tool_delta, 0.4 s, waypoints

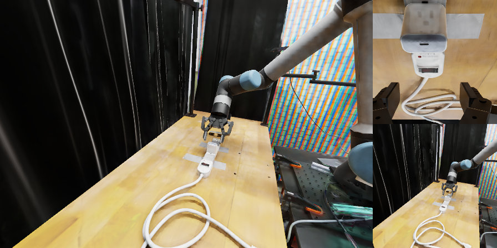R 126 312 571, -26 73 -63, 93 0 -38, 58. Camera 423, 2 40 92, 100 -4 0

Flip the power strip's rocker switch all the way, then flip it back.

R472520590500506500501
